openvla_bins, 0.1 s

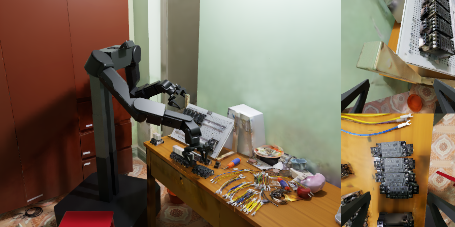R 143 258 1696, 18 98 8, -82 19 -54, 87. L 86 -72 2150, 73 68 -6, -61 61 -51, 99. Camera 874, 0 -94 -34

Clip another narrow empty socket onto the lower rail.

128 130 128 128 128 128 222 128 128 128 128 128 128 252
